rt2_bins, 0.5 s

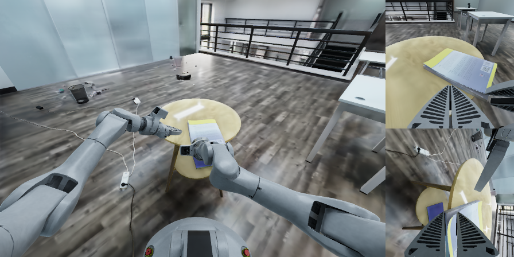R 482 20 32, 76 20 -62, 63 2 77, 26. L 563 100 69, 55 -61 -58, -75 -67 -1, 0. Base. Camera -112 26 584, 81 0 -59, 1 -100 0

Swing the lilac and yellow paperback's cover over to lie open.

0 137 130 131 128 128 128 198 128 126 123 129 129 126 254 128 128 128
